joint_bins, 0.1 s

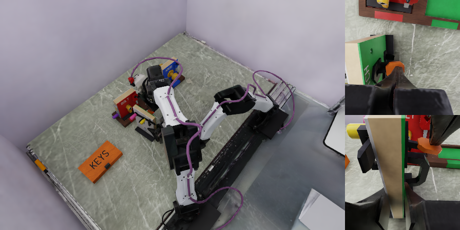R joints 67 142 79 68 62 -4, 349 142 73, 99 9 4, 9 -100 1, 20. L joints -33 108 92 -47 -18 -34, 389 98 142, 54 2 -84, 9 -100 3, 0. Camera -47 446 939, 36 -41 -84, -75 -67 0

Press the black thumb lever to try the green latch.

128 128 128 128 128 128 0 128 127 133 124 128 128 0
